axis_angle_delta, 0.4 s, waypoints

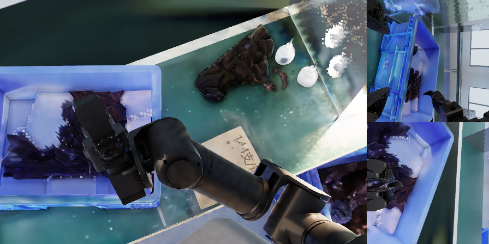R 500 56 184, 72 9 -69, 11 -99 -1, 8. L 259 232 190, 95 -12 -29, -12 -99 3, 92. Camera 134 2 1101, 30 -12 -95, -38 -93 0

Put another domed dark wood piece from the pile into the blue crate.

right position: 0.6 1.5 -6.1; rotation: -0.18 0.96 0.22 5.7; gripper: 0.0
